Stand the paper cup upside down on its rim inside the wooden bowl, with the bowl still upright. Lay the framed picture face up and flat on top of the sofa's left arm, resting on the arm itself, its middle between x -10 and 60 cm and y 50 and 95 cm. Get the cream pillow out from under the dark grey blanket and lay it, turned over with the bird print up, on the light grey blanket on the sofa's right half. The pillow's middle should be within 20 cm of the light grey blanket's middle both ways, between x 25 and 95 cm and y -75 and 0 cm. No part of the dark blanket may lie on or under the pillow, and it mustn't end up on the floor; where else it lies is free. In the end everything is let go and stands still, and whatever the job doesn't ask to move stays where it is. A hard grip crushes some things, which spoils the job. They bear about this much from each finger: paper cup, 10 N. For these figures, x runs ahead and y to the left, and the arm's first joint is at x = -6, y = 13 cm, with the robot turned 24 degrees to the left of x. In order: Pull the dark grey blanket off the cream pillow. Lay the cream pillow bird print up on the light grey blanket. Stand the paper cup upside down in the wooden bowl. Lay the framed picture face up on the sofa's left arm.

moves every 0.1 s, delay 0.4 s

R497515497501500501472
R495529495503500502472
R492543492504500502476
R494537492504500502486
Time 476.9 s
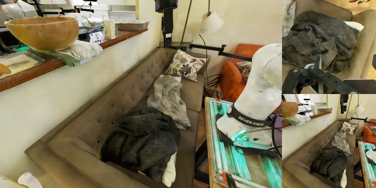C539 R526535360515595474486476404088e626457331

R494539491504500502495
R493540492505501503500
R491544492506501503500
R494535493505502502500
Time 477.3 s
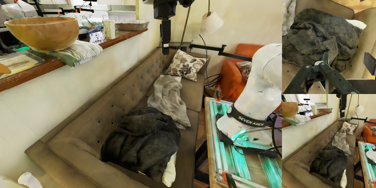C539 R525540359514596475486477404064e626457331

R494537493505502502500
R493539493506502503500
R492544493506502503500
R494536494505501502500
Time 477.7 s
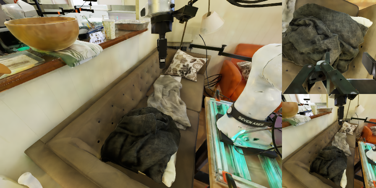C539 R523552357512597478488480403059e624457331

R494537494506501502500
R492539494506501503500
R491544493507501503500
R494536494505501502500
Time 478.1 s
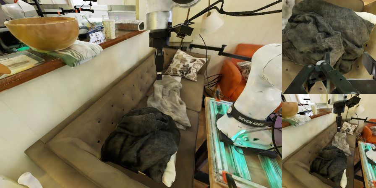C539 R520565354509598482487483402059e621457331

R494537494505501502500
R493539494506502502500
R491544493506502503500
R494536493505501502500
